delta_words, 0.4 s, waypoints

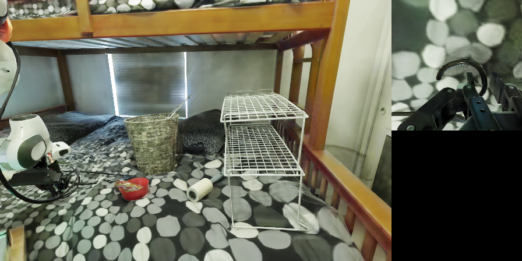R -550 478 719, -5 97 25, -99 -2 -13, 27. Camera 507, 0 30 95, 100 1 0

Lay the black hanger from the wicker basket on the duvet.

R right 7 up 85 near 1 tipaway 0 open 52
